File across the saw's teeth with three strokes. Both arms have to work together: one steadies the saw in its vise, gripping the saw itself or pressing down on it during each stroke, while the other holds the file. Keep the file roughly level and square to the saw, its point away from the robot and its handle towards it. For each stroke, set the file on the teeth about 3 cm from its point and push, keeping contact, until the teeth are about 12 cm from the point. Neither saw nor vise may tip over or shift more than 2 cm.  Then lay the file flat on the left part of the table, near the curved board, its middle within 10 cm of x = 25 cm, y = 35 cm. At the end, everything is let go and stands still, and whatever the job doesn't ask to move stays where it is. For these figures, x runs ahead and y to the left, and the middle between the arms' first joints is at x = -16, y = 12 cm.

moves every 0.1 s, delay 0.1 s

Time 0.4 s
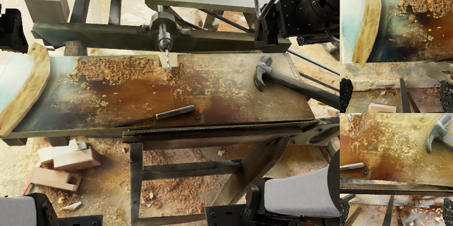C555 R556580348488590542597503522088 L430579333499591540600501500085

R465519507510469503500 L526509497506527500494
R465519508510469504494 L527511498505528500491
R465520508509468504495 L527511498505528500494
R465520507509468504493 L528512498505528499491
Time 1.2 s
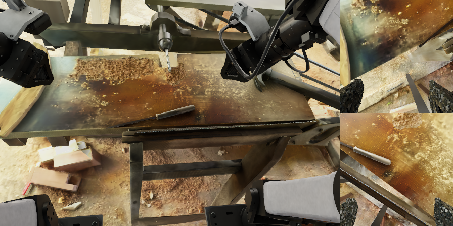C555 R539599349462587532571506570073 L441592331517592535589501454063

R464528506506469505495 L527512496505528498494
R464528505506469506493 L527513495504528498491
R465528504506469506500 L527513495504528498494
R466528503505469506494 L528515495503528498491
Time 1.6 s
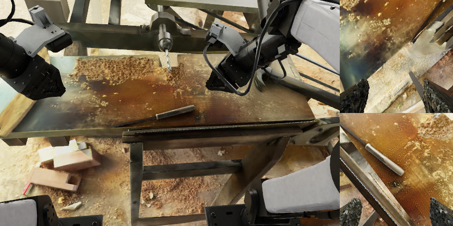C555 R531610350452585521549507587065 L447598330525592530575501434053

R465528502505469506500 L527516495502527497494
R465528501505469507494 L527518495502527497491
R465530499504469507500 L526520495501527497494
R466530498504469507494 L527520494500527497491
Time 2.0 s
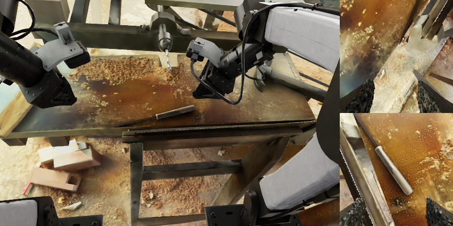C555 R522620352446584508523506597058 L453605329531592523557502418042

R467529498503470507495 L526519494500526497494
R475517498503477506500 L520513495500520496500
R476512500504480507500 L518511495500518496494
R477506503505481507500 L518510495499516496494
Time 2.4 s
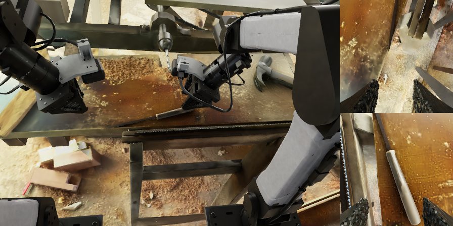C555 R516631351444583494500507600054 L458610329534592517539502408034

R476507504504482507500 L519511493499516496500
R479505502503485506500 L517510492498513496500
R482503501502487506493 L514508493498512496495
R484501501501488506493 L514506494498511496495
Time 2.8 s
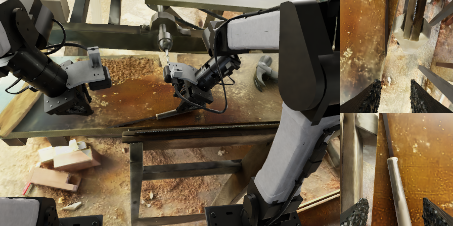C555 R511635351444582489486504599051 L461613329535593513528503404029

R485501502501489506500 L513506493497510496500
R485501499500490505500 L513506492498509496500
R486501497499491505500 L512506491497509496500
R485500497499491505500 L512506491497508496500
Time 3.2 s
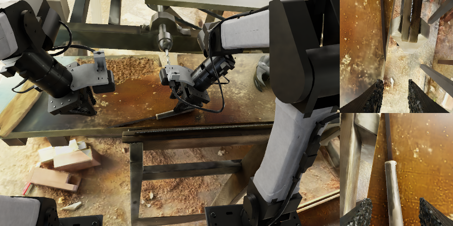C555 R509638352444582486478502597047 L462615329536593511521503402027

R486501498498492505500 L512505492497508495500
R488499497498494505500 L511503492497506495500
R490496496498495505500 L510502492497505495500
R492495496498497505500 L509501492497504496500
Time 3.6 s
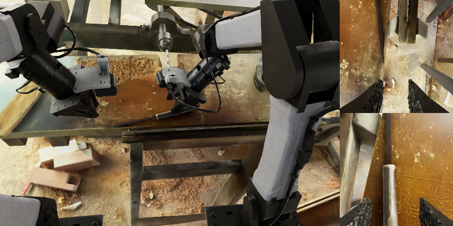C555 R508639353444581484473501596047 L463616329536593510517504402027

R492494496498497505500 L509501492497504496500
R492494496497497504500 L508501492496503496500
R492495496497498504500 L508501492496503496500
R493496496497498503500 L507501492496502496500
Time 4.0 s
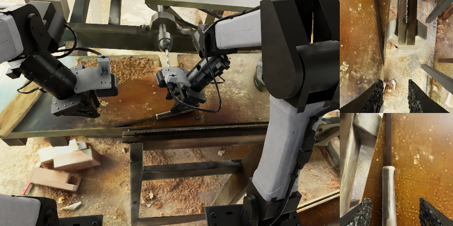C555 R507638354443580484472499596047 L464616329538592509516503401027

R496498493496499502500 L505500493497502497500
R499499494497499501500 L502500493497501498500
R500499495 L501500494
R501499497 L500501495
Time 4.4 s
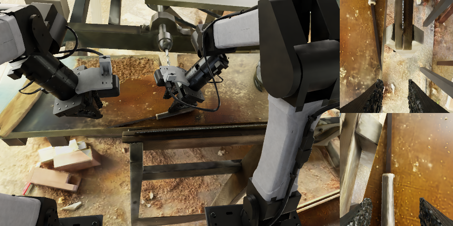C555 R505638352441579481470500596047 L466616328541591507514502401027

R501500498 L499501496
L499501497
hold
hold
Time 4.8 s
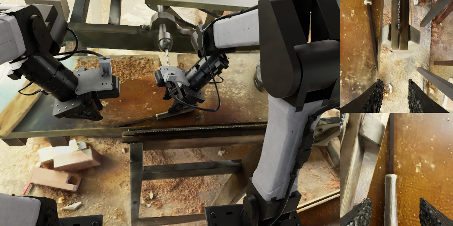C555 R506638352441579481470501596047 L466616327541591506514500401027

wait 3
R502510498
R503519496
R504525496
R503529497
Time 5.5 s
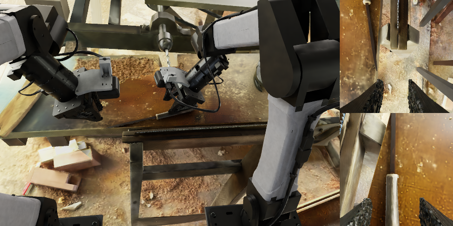C555 R506640350442579479470503595047 L466616327541591505514500401027

R502524501
R501519504503499501500
R501515505503499501500
R501514504503500501500
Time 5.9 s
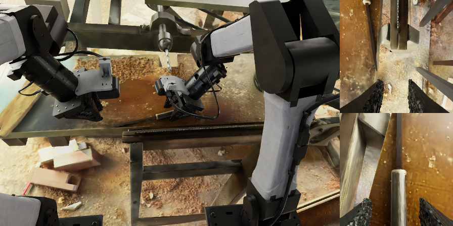C555 R506646350442578478470505595047 L466616327541591505514499401027

R501510504503500501491
R501507504503500501491
R501507502503500500495
R502507502
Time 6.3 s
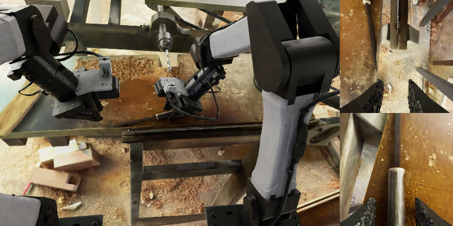C555 R506647350442578478469504595039 L466616327541591505514499401027

R502507502
R502507501
R502507500501501500462
R503506500501501499462
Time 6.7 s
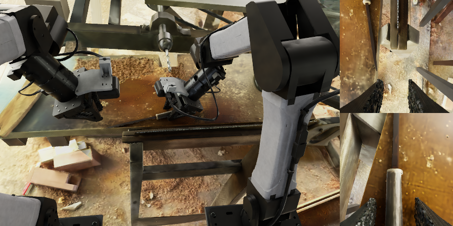C555 R505647351440577480469501595016 L466616327541591505514499401027

R504506499500501498485
R504506499500500497486
R504506499500500497486
R504506499500500497486
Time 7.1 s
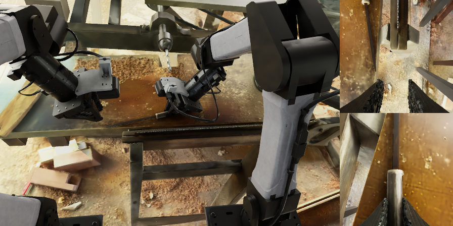C555 R505647351439577480470501595015 L466616327541591505514499401027

R504494499500500497490
R504483499500500497490
R508470498500502497490
R512457498500505497490
R523452497500511497490
R531453498501518499490
R541465494499524499490
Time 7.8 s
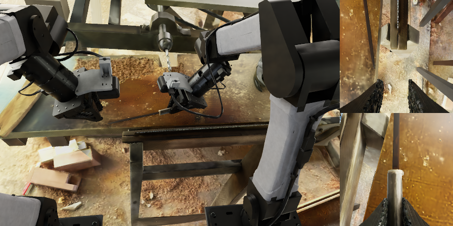C555 R510638351440579487476498597015 L466616327541591505514499401027

R544478489496526499490
R543484490496526499490
R541485494498527500490
R540484495500527500490
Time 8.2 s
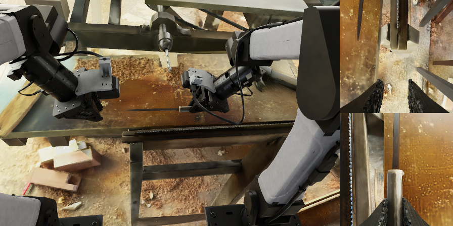C555 R525635346439579498501504600015 L466616327541591505514499401027

R540484497502527500490
R540485497503526500490
R541487496503526500490
R541489494503525500490 L508504502
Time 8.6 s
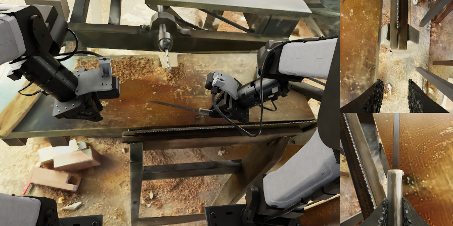C555 R538634343440579514528504596015 L466616327541591505514499401027

R541490492503524499490 L517508504
R540490491503524499490 L527513506
R540491490503524499490 L532515511
R540492489503523499490 L533518514502497501500
